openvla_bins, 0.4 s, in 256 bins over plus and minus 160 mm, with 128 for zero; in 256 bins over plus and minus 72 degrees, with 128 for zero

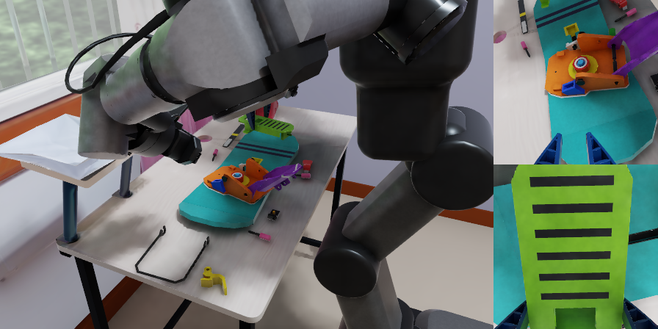R 36 -126 1180, 1 87 50, -56 42 -71, 64. L -112 -28 825, 31 13 94, 81 49 -34, 17. Camera 601, 0 -87 -50

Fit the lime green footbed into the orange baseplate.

76 164 65 127 132 130 57 128 128 128 128 128 128 41
